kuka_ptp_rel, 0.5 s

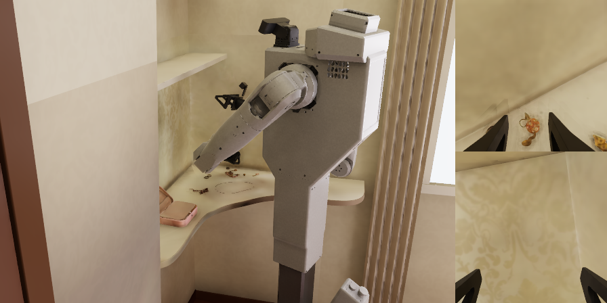R joints 11 -13 5 130 -25 -12 -4, 537 -172 420, 94 21 26, 27 -94 -20, 90. L joints 44 6 -75 -66 13 21 37, 531 -288 53, 2 -73 -69, -99 8 -11, 36. Camera -704 1462 891, 56 -76 -34, -81 -59 0

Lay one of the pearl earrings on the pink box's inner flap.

R: GRIP(89.4)
L: PTP_REL {A1 -0.55, A2 -0.58, A3 -0.42, A4 2.56, A5 -0.34, A6 -2.18, A7 -0.27}
L: GRIP(37.1)
